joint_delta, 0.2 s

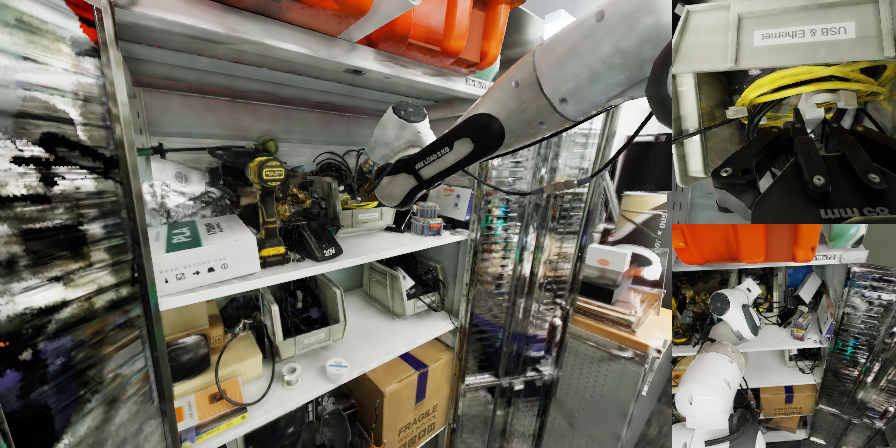R joints 13 25 -15 -89 -22 166 31, 857 11 437, 80 -16 -58, 17 98 -3, 16. Camera 166 448 529, 86 -46 -22, -47 -88 1

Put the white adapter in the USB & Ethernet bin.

R494523500519508515508484
